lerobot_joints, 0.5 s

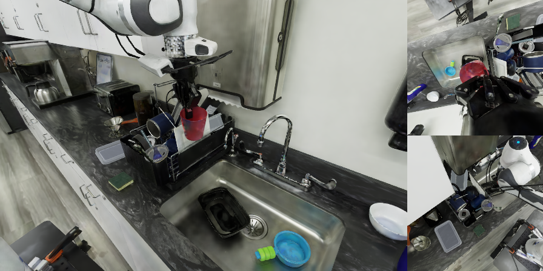R joints -6 -7 -7 -121 0 115 13, 511 -117 488, 4 -1 -100, 45 90 1, 5. Camera 67 -451 742, 72 46 -51, 52 -85 -3
{"j1.pos": -6.1, "j2.pos": -7.1, "j3.pos": -6.7, "j4.pos": -120.7, "j5.pos": -0.4, "j6.pos": 115.5, "j7.pos": 13.3, "grip.pos": 6}

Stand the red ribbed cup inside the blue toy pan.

{"j1.pos": -16.3, "j2.pos": 19.6, "j3.pos": -8.7, "j4.pos": -108.4, "j5.pos": 1.4, "j6.pos": 132.4, "j7.pos": 1.6, "grip.pos": 0}
